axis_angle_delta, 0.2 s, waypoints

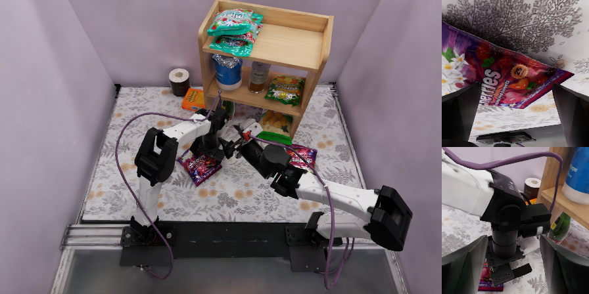R 269 5 291, 77 64 8, 63 -77 8, 64. L 303 91 36, 2 0 -100, -46 -89 -1, 88. Camera -177 21 951, 51 1 -86, 0 -100 -2

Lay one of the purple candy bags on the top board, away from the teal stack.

right position: -0.7 0.1 -0.9; rotation: -0.69 -0.59 0.42 11.7; gripper: 6.4
left position: -1.1 -0.9 0.0; rotation: -0.11 0.68 0.73 4.0; gripper: 8.8
